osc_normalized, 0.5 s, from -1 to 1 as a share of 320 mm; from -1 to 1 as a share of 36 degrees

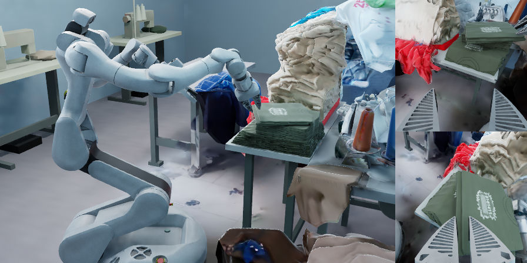R 555 108 204, 34 57 -75, 91 0 41, 26. L 278 353 181, 76 0 -65, 0 -100 -1, 119. Base. Camera 338 -1857 806, -2 94 -34, 100 2 0

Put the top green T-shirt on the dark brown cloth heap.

[0.016, 0.050, -0.024, -0.001, -0.056, -0.004, 0.56, 0.000, 0.000, 0.000, 0.000, 0.000, 0.000, -0.98, 0.000, 0.000, 0.000]
